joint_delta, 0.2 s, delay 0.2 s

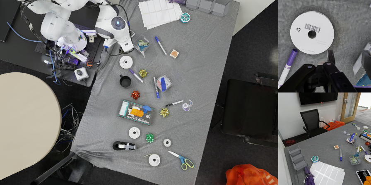R joints -2 -11 7 -162 3 154 2, 378 30 152, 3 2 -100, 3 100 2, 43. Camera 601 -371 1312, -4 12 -99, 96 30 0

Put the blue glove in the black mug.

R456588462601456465458499
